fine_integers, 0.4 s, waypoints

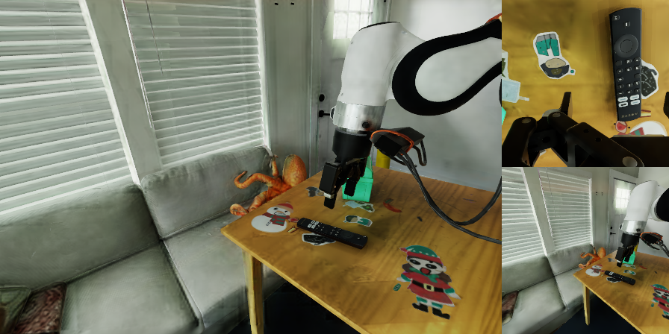R 574 80 78, 10 11 -99, 3 99 11, 87. Camera 354 536 374, 68 -62 -38, -70 -71 -9
57352,8034,7778,463,30404,1647,8680

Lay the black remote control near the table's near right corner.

57186,11303,5878,-4680,31076,-57,8680
